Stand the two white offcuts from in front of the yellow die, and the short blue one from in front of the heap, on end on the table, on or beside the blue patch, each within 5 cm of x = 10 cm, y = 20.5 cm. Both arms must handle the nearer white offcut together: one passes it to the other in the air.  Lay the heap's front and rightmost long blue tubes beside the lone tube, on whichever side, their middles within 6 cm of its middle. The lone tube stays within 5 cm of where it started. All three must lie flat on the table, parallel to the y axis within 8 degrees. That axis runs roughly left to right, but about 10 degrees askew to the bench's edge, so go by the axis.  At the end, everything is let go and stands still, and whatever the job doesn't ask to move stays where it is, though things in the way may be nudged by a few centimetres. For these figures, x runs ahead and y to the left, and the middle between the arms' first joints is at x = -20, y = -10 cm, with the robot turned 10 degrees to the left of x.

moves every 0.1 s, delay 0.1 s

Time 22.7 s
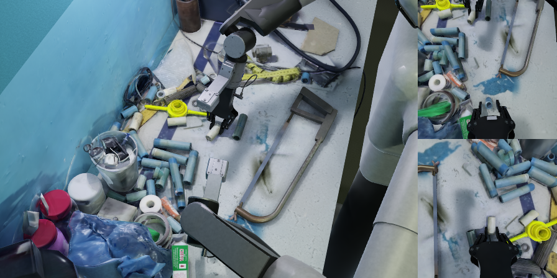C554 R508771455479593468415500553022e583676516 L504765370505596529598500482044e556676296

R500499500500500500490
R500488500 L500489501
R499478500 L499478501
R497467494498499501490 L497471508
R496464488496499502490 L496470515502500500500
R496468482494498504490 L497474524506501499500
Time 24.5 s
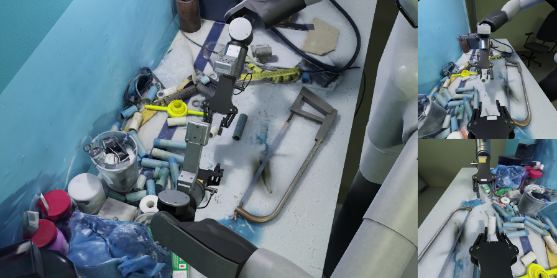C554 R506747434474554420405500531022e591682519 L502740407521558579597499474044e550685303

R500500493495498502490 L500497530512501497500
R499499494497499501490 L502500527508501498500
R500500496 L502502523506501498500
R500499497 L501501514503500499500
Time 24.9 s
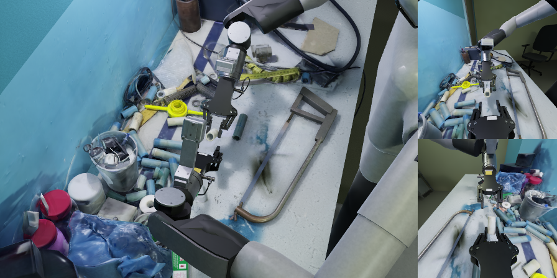C554 R505746432475546415404500529022e591684518 L503738419525543587596500472044e547692310

R500500498 L502503511
R500500498 L503504511
R500500498 L505504511
R501500498 L504503509
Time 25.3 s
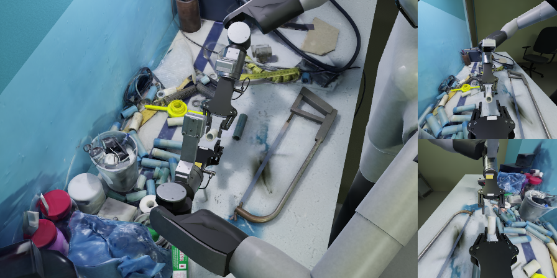C554 R505746432475546415404500529022e591684518 L503739424525541588596500473044e546694313

L503504508
L503504508
L502503506e496498503
L502503505e495497503
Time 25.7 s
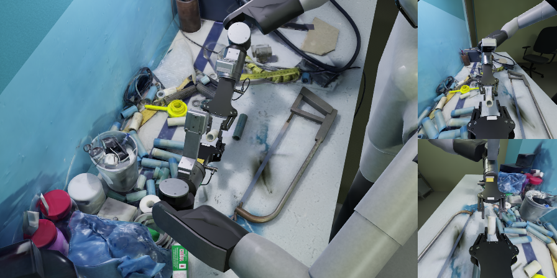C554 R506746432475546415404500528022e591685517 L504740427525541588596500472044e546695314

L501503505
L501502505
L500501504
L500501502
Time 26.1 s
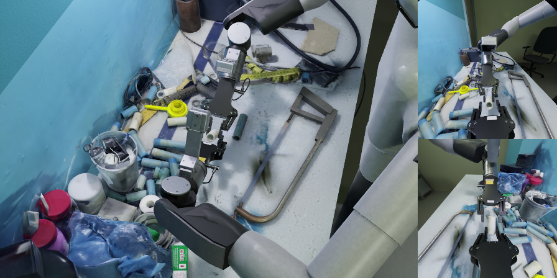C554 R506746431475546415404500528022e591685517 L505741429525541588596500472044e545694315

hold
hold
L499500501500500500468
L499500501500500500468
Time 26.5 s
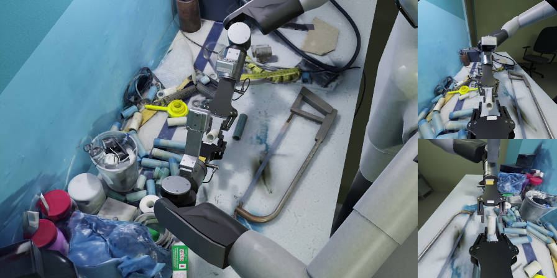C554 R506746431475546415404500528022e591685517 L505741429525541588596500472039e545695315

L499500500500500500478
L500500500500500500490
L500500500500500500490
L500500500500500500490
R500500500500500500520
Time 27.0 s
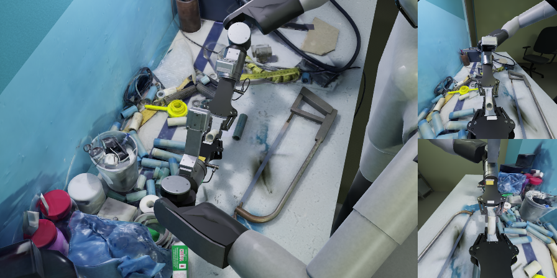C554 R506746431475546415404500528022e591685517 L505741429525541588596500472023e545695315

R500499500500500500520
R500500500500500500516
hold
hold
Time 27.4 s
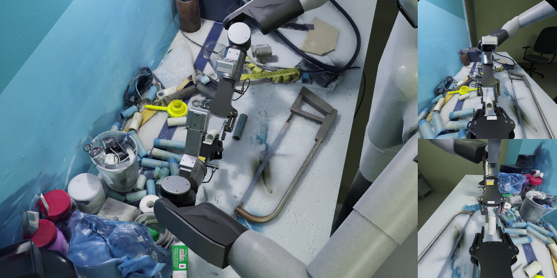C554 R506746431475546415404500528041e591685518 L505741429525541588596500472023e545695315

hold
hold
R502496509500500500466 L497496490
R504491517500501499466 L494492480
R499492525502506498477 L493494469497500501490
